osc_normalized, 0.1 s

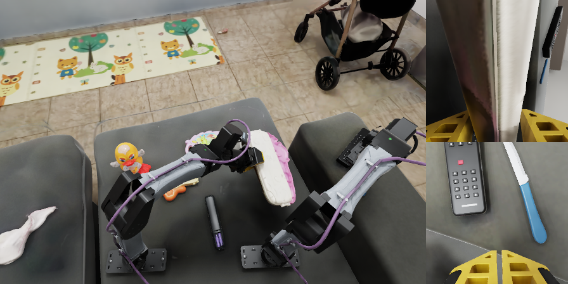R 221 -503 261, 25 -33 -91, -80 -61 0, 0. L 275 -190 200, 11 -82 -56, 1 -56 83, 36. Camera -109 -17 935, 54 -3 -84, -3 -100 1

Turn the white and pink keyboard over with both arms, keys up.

[0.004, 0.002, -0.003, 0.003, -0.002, 0.001, 1.00, -0.003, 0.001, 0.001, 0.033, -0.158, -0.116, 1.00]
